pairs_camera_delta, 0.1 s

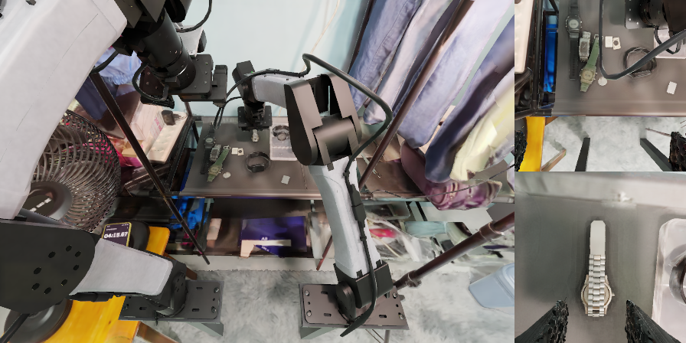R -8 -147 782, -1 21 98, 100 -5 2, 39. L -117 -132 440, 5 18 98, 100 1 -5, 94. Camera 573, -2 -63 -78

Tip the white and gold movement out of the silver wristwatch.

R: position x=+0 y=+12 z=+11 rotation rx=-2.9 ry=+1.0 rz=+0.6 grip=-1
